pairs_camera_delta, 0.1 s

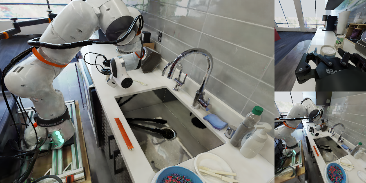R -199 -172 1162, -42 -37 83, 91 -20 37, 88. Camera 806, 5 -82 -57

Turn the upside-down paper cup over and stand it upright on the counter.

position x=-3 y=+9 z=+17 rotation rx=-0.8 ry=+0.2 rz=-0.2 grip=-2
